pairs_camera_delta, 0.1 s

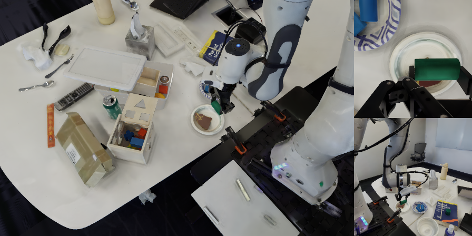R 170 -49 1008, -1 46 89, 49 77 -40, 60. Camera 978, 1 -46 -89

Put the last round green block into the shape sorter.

position x=-1 y=-2 z=+0 rotation rx=+0.2 ry=+0.4 rz=+0.5 grip=-40
